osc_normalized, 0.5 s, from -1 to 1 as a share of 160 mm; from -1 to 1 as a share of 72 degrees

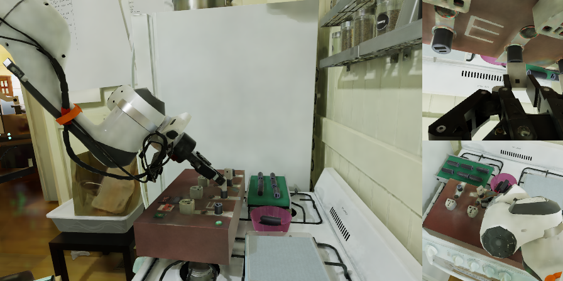R 553 77 176, 70 -18 -69, 25 97 0, 23. Camera 278 -530 420, 38 90 -20, 92 -39 -4

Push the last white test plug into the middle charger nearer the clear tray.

[-0.002, -0.001, 0.001, 0.000, 0.000, 0.000, 1.00]
